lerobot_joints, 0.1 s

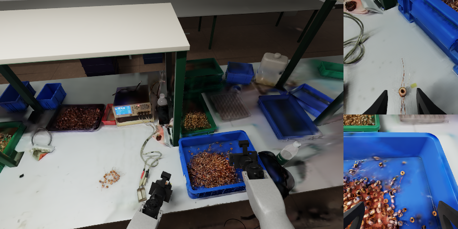R joints 5 -8 0 84 0 -28 0, 597 -299 155, 78 -8 -62, 1 -99 14, 89. L joints -14 11 -20 -86 1 18 -1, 471 94 86, 74 -23 -63, -36 -93 -8, 33. Torso joints -80. Base. Camera 158 61 975, 66 0 -75, 0 -100 0
{"right_j1.pos": 4.5, "right_j2.pos": -8.0, "right_j3.pos": 0.1, "right_j4.pos": 83.9, "right_j5.pos": 0.2, "right_j6.pos": -28.3, "right_j7.pos": -0.4, "right_grip.pos": 99, "left_j1.pos": -14.1, "left_j2.pos": 10.9, "left_j3.pos": -19.9, "left_j4.pos": -86.2, "left_j5.pos": 0.6, "left_j6.pos": 18.4, "left_j7.pos": -0.5, "left_grip.pos": 37, "t1.pos": -79.5, "forward.pos": 0.0, "left.pos": 0.0, "turn_left.pos": 0.0}

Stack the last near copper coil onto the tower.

{"right_j1.pos": 4.5, "right_j2.pos": -8.0, "right_j3.pos": 0.1, "right_j4.pos": 83.9, "right_j5.pos": 0.2, "right_j6.pos": -28.3, "right_j7.pos": -0.4, "right_grip.pos": 99, "left_j1.pos": -17.5, "left_j2.pos": 12.3, "left_j3.pos": -19.0, "left_j4.pos": -87.9, "left_j5.pos": 1.0, "left_j6.pos": 16.8, "left_j7.pos": -0.5, "left_grip.pos": 38, "t1.pos": -79.5, "forward.pos": 0.0, "left.pos": 0.0, "turn_left.pos": 0.0}
